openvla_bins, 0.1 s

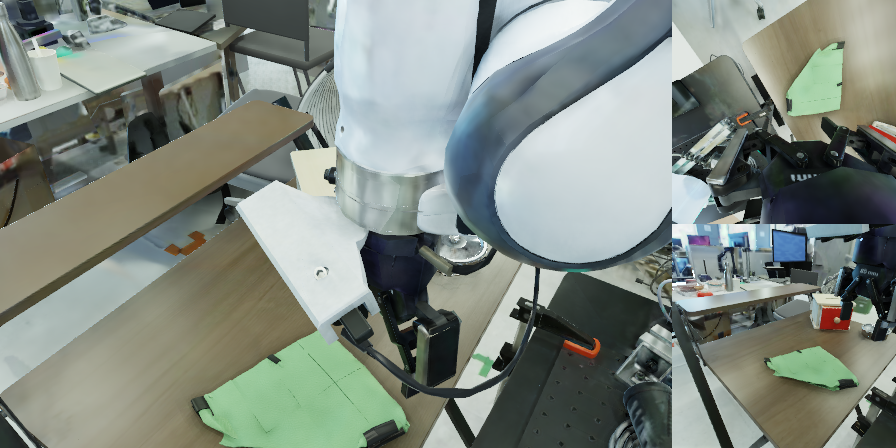R 43 119 472, 0 80 60, -49 -52 70, 89. Camera 528, 0 -80 -60

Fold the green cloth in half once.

128 128 128 128 128 128 255
